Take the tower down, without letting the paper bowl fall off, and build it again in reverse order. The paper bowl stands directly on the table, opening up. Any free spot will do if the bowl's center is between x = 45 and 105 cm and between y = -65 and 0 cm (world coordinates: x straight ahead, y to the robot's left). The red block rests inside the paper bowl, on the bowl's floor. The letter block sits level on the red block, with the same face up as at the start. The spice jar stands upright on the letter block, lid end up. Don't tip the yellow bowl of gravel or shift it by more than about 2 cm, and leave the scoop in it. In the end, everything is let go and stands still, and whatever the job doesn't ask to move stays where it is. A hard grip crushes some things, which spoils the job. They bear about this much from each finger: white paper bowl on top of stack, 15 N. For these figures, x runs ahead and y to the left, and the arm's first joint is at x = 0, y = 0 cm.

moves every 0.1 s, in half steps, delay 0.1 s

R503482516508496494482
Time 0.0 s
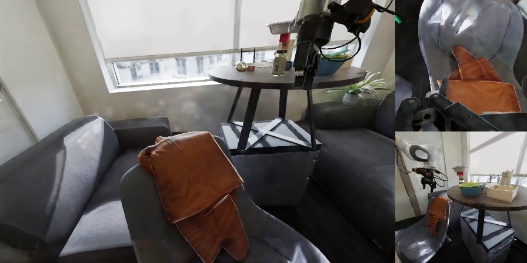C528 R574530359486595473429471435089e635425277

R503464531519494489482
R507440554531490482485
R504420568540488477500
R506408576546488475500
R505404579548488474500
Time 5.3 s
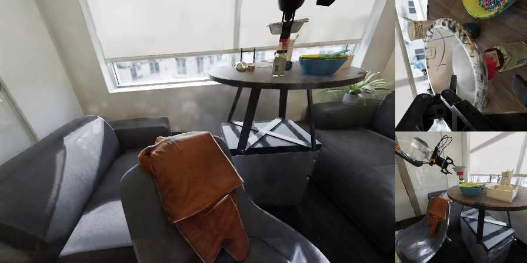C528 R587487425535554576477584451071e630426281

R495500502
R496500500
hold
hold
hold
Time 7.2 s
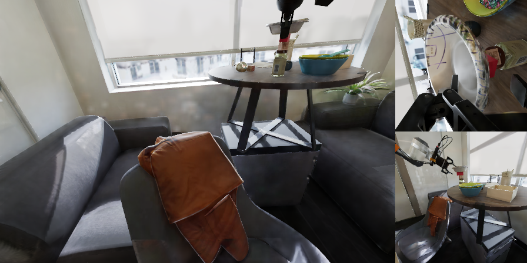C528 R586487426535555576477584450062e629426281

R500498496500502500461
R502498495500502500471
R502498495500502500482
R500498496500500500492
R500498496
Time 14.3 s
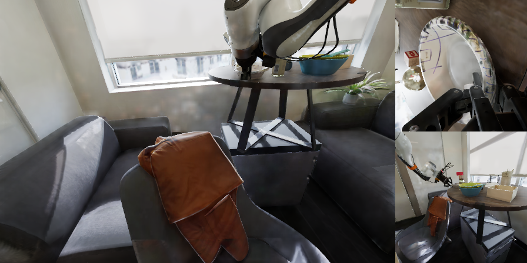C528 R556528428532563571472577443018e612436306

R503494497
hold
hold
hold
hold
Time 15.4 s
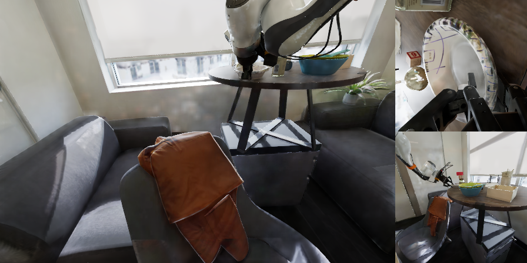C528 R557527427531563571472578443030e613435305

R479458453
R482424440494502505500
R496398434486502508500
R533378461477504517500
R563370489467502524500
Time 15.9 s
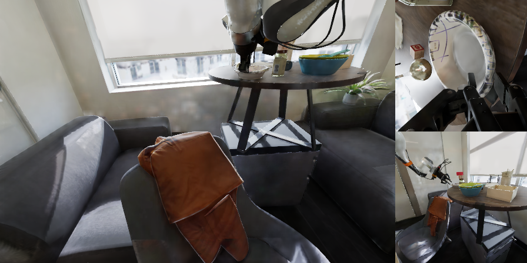C528 R552517421527567569468574441030e615433299

R585370512462502528500
R586370531462500532500
R580382541461498535500
R574396543460496533500
R569426541458496532500
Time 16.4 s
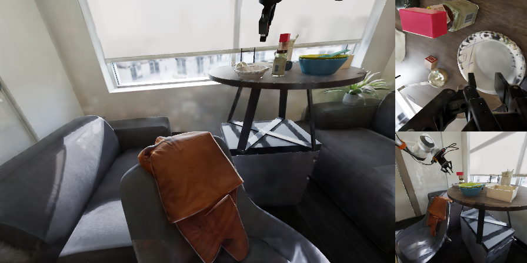C528 R568491424512585552453551428030e625428291

R562448540458496532500
R536474532466496522500
R529492535468496521500
R520506535470494520500
R522508534470494522500
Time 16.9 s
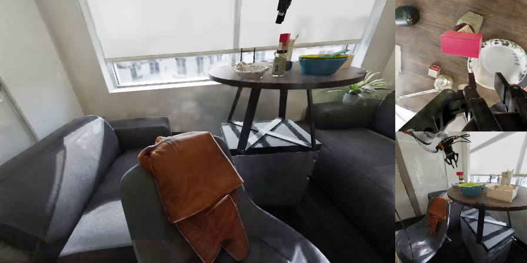C528 R582481430495594535445527421030e627429295

R516506530476494515500
R512506526480494514500
R505506520481494511500
R504506518482494513500
R506506517483494510500
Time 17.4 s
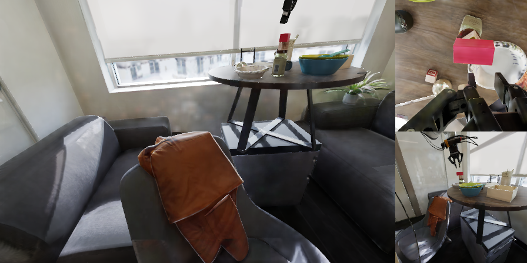C528 R587481434486596525444513418030e627432302

R507506516484496509500
R505506515484496509500
R503506512485494511500
R503506512485494511500
R500506509488494508500
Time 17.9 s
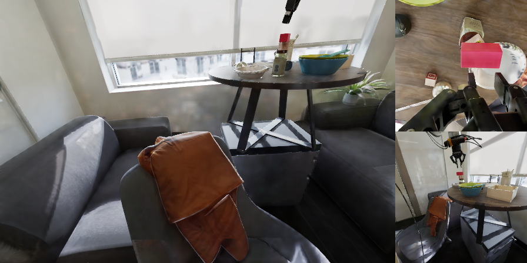C528 R591482436482596519443505418030e627433307

R495506509490494507500
R491504504491494504500
R487504501493494503500
R489504500493494503500
R489504500493494503500
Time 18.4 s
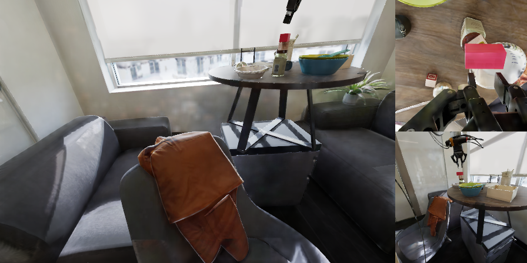C528 R592482437480596517443503418030e628435309

R490504502495496502500
R495504504
R497502503
hold
hold
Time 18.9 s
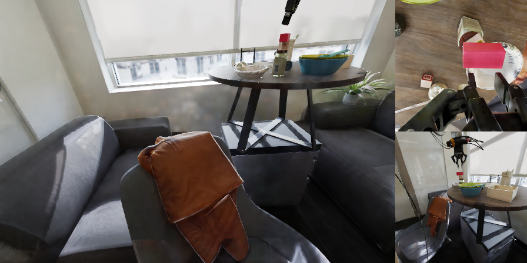C528 R591483437479597514445500417030e627436312

R498496496
hold
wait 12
R503502497
R501502497
hold
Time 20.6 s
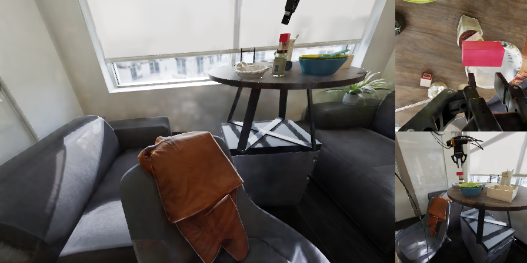C528 R590482437478597514445500416030e627436312

hold
hold
hold
hold
R501508502500500500540
R503516501500500500540
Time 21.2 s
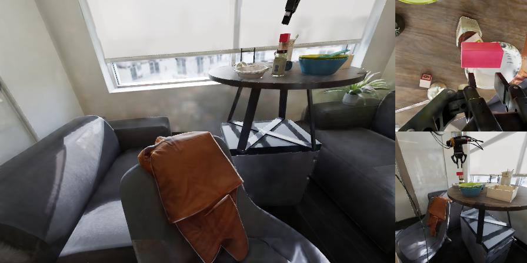C528 R590482437478597514445500417031e627436311

R502530499500500500540
R504542498503500501538
R503534503503500501528
R503534501504500500519
R501528502504500500509
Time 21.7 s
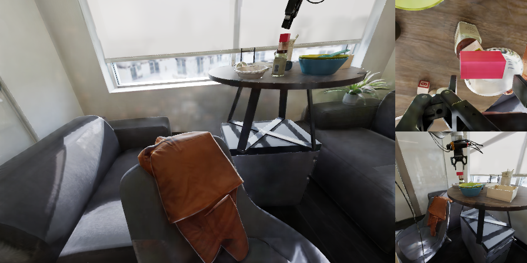C528 R591488436479597512444498417076e628435311

R501528502
R501524502
R501522502
R499520503
R500518504
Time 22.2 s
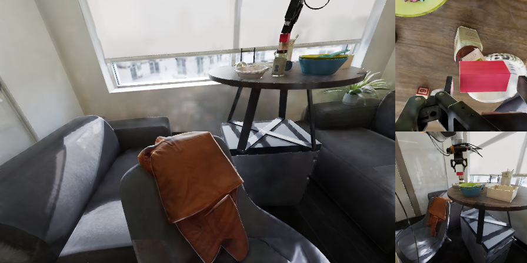C528 R591493435479597512443498418080e628435309

R500518504
R498512505
R498506505
R497502508505496502500
R497498508505496502500
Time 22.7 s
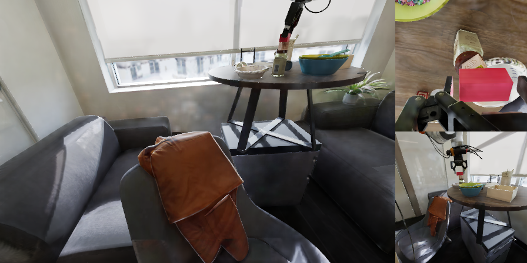C528 R592496434479597512443498418080e628434309

R497498508505496502500
R497498508505496502500
R496500506
R497500503
hold
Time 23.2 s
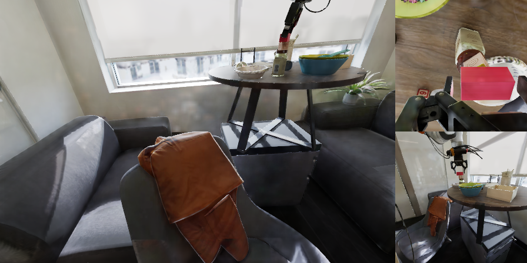C528 R592496435479597514444500417080e628434308

hold
hold
hold
R500500500500500500460
R500500500500500500460
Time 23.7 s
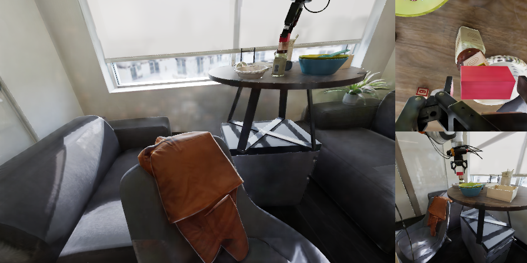C528 R591496435478596514444500417079e628434308

R498500501500500500460
R498500501500500500460
R498500501499500498460
R498500501499500498460
R498500501499500498460
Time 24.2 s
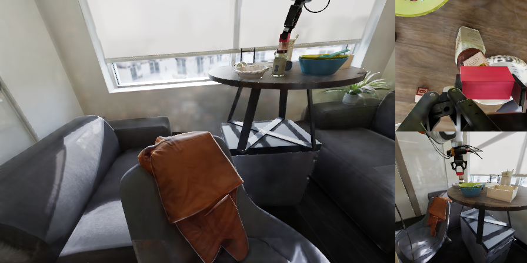C528 R591496435478596514444500417059e628434308

hold
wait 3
R495480502500506500490
R488460503500510500490
R474458505499526498490
R464466503497538499490
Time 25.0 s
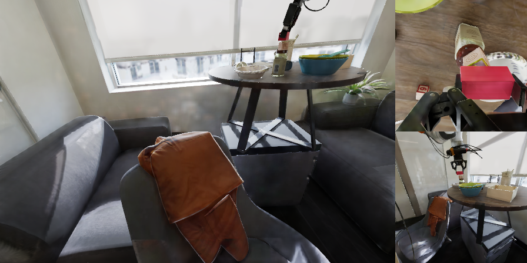C528 R590494436478596516442500418059e628434308

R457482502497546497490
R453494504497550497490
R453504508498554496490
R454510514501556497490
R455522518501556497490
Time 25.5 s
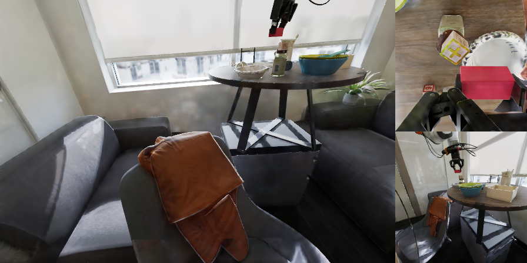C528 R581491435483597519422498438059e625434308

R456532520501556497490
R452552520501556497490
R448568521503556497490
R464556518503540497490
R468562517503536497490
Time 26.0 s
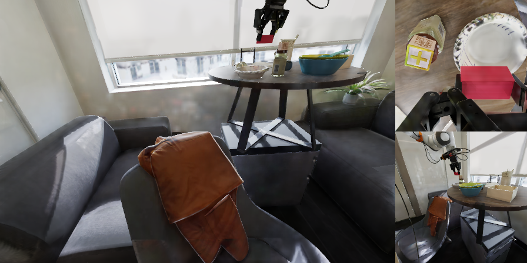C528 R571497436491597523406499467059e621436309

R476562515502534499490
R478564514502534499490
R483550512504526498490
R485544511503522497490
R487538510503520497490
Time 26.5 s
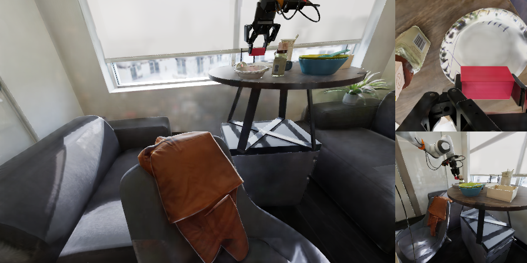C528 R565508437495597524401499485059e617438312

R489536509504518498490
R491534509504516498490
R493530510502514499490
R495526509501512497490
R495524509503512497490
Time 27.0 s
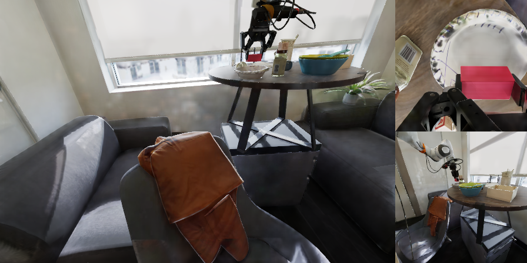C528 R562513437497597524400499494059e615439313

R493524510504512498490
R493524510504512498490
R495520509504508498490
R500514509503506497490
R501510508
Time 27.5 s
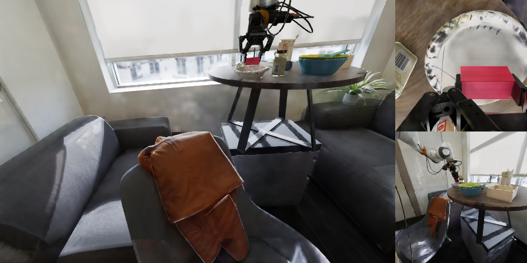C528 R561516437499597525400499499059e614440314

R503506507
R503506507
R503506507
R501506508
R501506506
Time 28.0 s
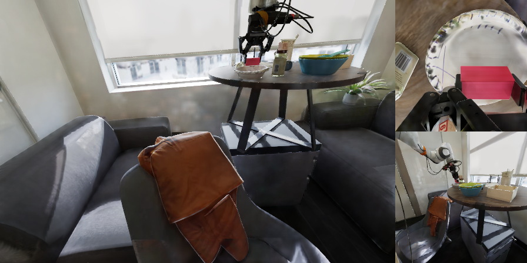C528 R561517438500597525400500500059e614440314

R500504504
hold
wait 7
R499516498
R499532498
R501544497
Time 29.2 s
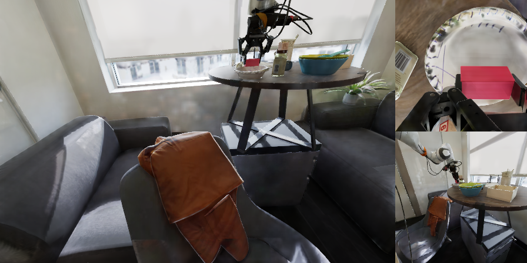C528 R561518439500597526400500500059e613441315

R502548495
R504544494
R503536492
R505528491
R505526491
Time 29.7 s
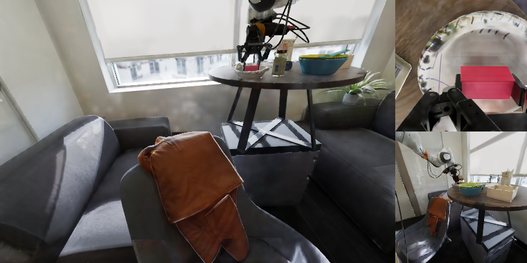C528 R561525439500597526400500500059e612442316

R505524491
R506526493
R506522493
R506516493
R504510494
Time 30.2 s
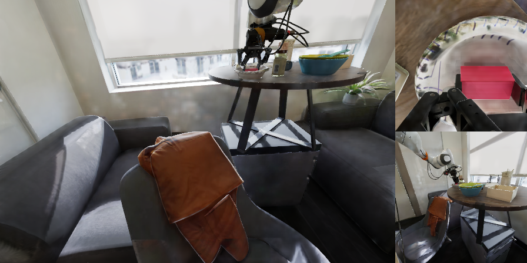C528 R561528439500597526400500500059e612442316

R504508494
R504506494
R504506494
R504504494
R502502495
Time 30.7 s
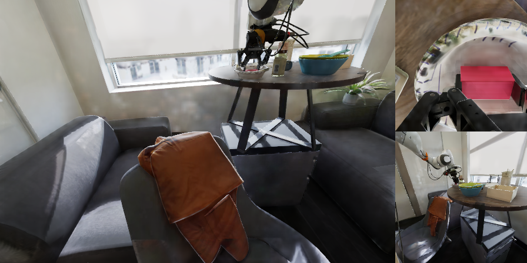C528 R561529439500597526400500500059e612442316

R502502495
R502500495500500500514
R502500495498500501509
R502500495498500501509
R502496495
R499464498
